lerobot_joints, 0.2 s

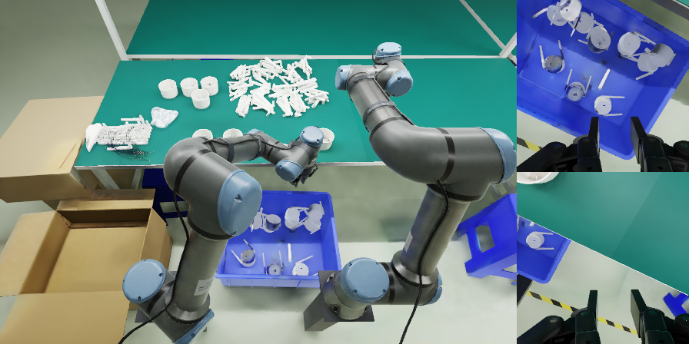R joints -90 -112 -81 -83 82 -30, 608 -480 900, -12 -14 -98, 50 -86 6, 31. L joints -128 -121 -96 -51 93 -65, 434 -184 737, 6 1 -100, 45 -89 2, 30. Camera -199 -3 1726, 57 -1 -82, -1 -100 1
{"right_j1.pos": -90.3, "right_j2.pos": -112.2, "right_j3.pos": -81.4, "right_j4.pos": -83.1, "right_j5.pos": 82.2, "right_j6.pos": -30.5, "right_grip.pos": 35, "left_j1.pos": -127.8, "left_j2.pos": -121.4, "left_j3.pos": -96.1, "left_j4.pos": -50.6, "left_j5.pos": 93.0, "left_j6.pos": -65.5, "left_grip.pos": 34}

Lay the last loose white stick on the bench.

{"right_j1.pos": -90.3, "right_j2.pos": -112.2, "right_j3.pos": -81.4, "right_j4.pos": -83.1, "right_j5.pos": 82.2, "right_j6.pos": -30.5, "right_grip.pos": 35, "left_j1.pos": -129.8, "left_j2.pos": -126.3, "left_j3.pos": -101.1, "left_j4.pos": -41.3, "left_j5.pos": 92.8, "left_j6.pos": -73.3, "left_grip.pos": 34}
